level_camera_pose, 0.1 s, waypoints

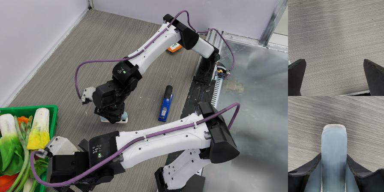R -123 822 513, -45 89 4, 6 -2 100, 29. L -168 701 233, -47 83 30, 50 -3 86, 86. Camera 868, 0 80 60, 100 0 0
R469705378455589504506498600029 L458675308453583530550497586086

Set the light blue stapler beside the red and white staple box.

R465709385456588520539498592000 L458675308452583529549497587086
